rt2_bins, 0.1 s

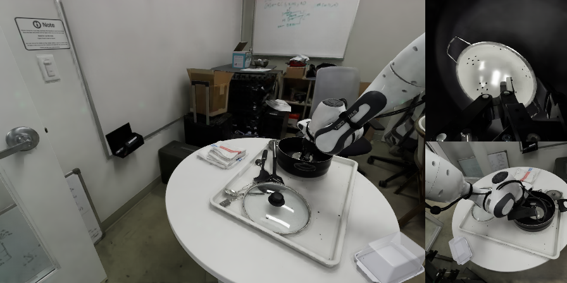R 689 -295 46, 24 -22 -95, -34 89 -29, 31. Camera 411 603 593, 62 -63 -46, -72 -70 -1

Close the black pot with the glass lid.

0 128 128 130 128 128 128 167
